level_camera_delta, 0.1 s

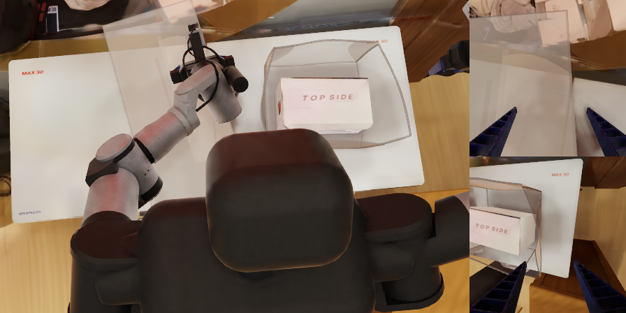R 460 979 349, -30 95 8, 95 28 17, 67. L -98 1215 457, -22 77 59, 96 5 28, 102. Camera 1239, 0 99 16, 100 0 0

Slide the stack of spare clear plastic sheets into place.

R500500500500500500501 L492503500499499501499
